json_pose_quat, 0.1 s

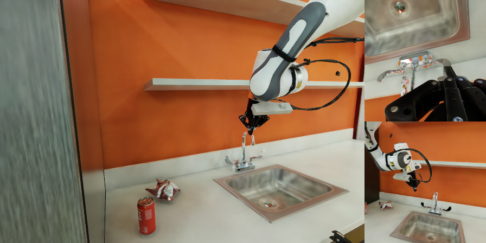R 548 -104 391, 41 -15 -90, 30 95 -3, 0. Camera -44 462 547, 92 -38 -13, -38 -92 -3
{"arm": {"position": [0.548, -0.104, 0.391], "rotation": [0.220, 0.146, 0.963, -0.046], "gripper": 0.000}}

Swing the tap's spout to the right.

{"arm": {"position": [0.625, -0.163, 0.364], "rotation": [0.277, 0.128, 0.951, -0.044]}}
